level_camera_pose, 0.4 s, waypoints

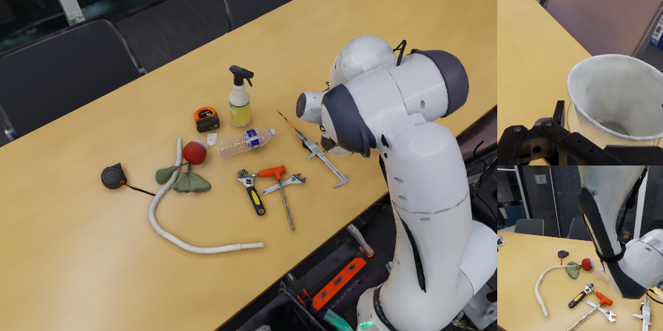R 447 938 732, 90 42 14, 16 0 -99, 89. Camera 1057, 0 85 53, 100 0 0
R612735433590542514516500401089

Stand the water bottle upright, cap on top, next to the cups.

R572734434564575515523499403088
